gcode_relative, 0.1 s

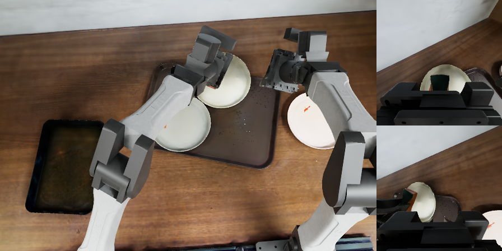R 447 -235 97, 56 22 -80, -14 -93 -35, 30. L 512 -85 75, 63 -42 -66, -57 -82 -3, 39. Camera 37 10 884, 36 -1 -93, -8 -100 -2

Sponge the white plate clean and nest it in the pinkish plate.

T1 G91 G1 X3.6 Y6.2 Z-11.4 A0.0 B0.0 C0.0 S27.7
T2 G91 G1 X0.0 Y0.0 Z0.0 A0.0 B0.0 C0.0 S0.0
